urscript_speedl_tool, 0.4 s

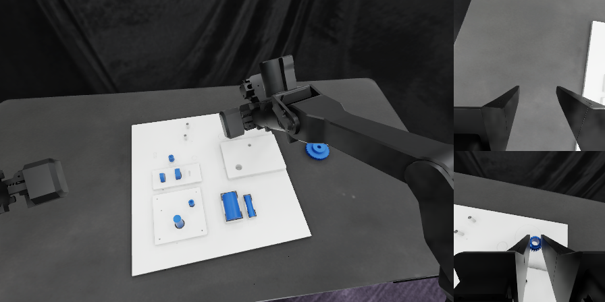R 72 451 396, -28 71 65, 92 0 40, 12. L -340 400 149, -16 90 40, 93 0 38, 50. Camera 537, 3 85 53, 100 -4 0

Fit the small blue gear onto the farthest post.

speedl(in_tool([0.070, -0.205, 0.102, 0.23, -0.01, -0.23]), a=5) # right
rq_move(237) # right
speedl(in_tool([0.000, 0.000, 0.000, 0.00, 0.00, 0.00]), a=5) # left
rq_move(106) # left
